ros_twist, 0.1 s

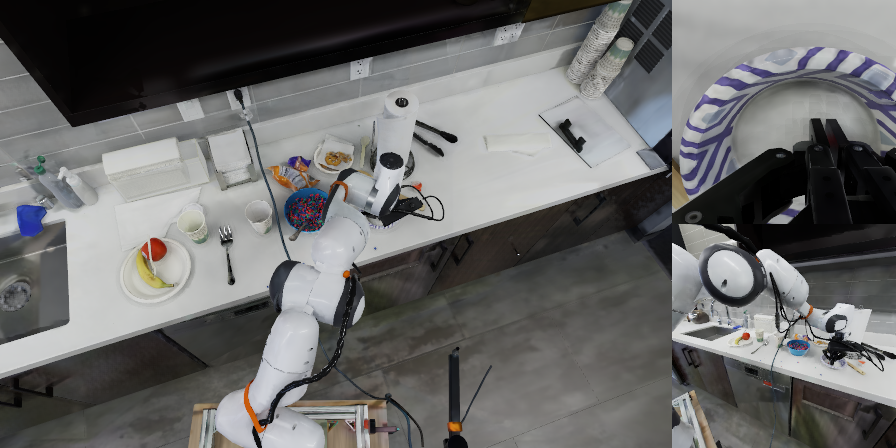R 683 -314 25, 3 -1 -100, -48 88 -3, 7. Camera -52 -147 1360, 47 -1 -88, -1 -100 0

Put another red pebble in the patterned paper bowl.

twist: {linear: {x: -0.009, y: 0.001, z: 0.072}, angular: {x: 0.03, y: 0.03, z: -0.19}}
gripper: {position: 0.021}
